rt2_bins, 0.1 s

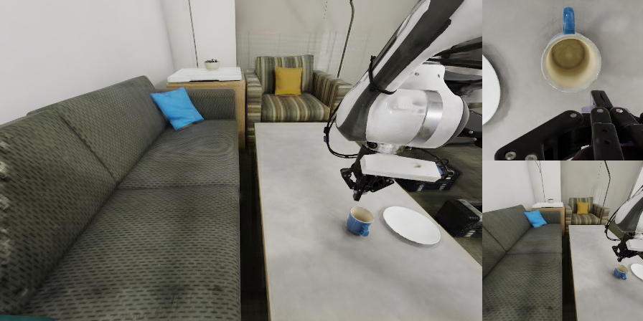R 613 80 115, 2 1 -100, 40 92 2, 0. Camera 264 476 510, 83 -14 -54, -17 -98 -1

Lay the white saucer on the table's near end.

0 123 119 126 131 125 125 197
